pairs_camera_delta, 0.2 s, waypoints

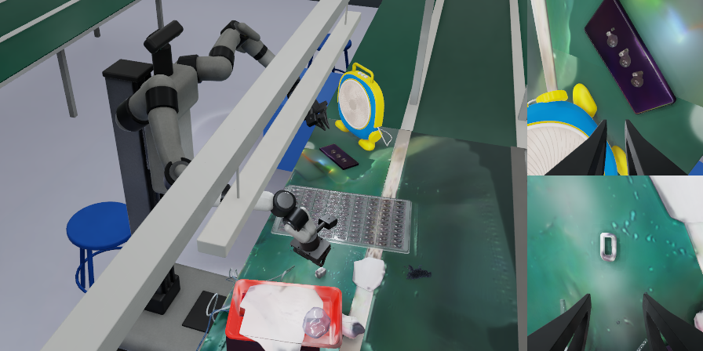R 153 250 1724, 23 63 74, 74 38 -55, 45. L 251 -196 2340, 55 74 38, -81 38 44, 15. Camera 1285, 0 -83 -56

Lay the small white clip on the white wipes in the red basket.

R: position x=+8 y=+6 z=+23 rotation rx=-0.2 ry=+0.2 rz=+0.2 grip=+1 | L: position x=+0 y=+0 z=+0 grip=+1
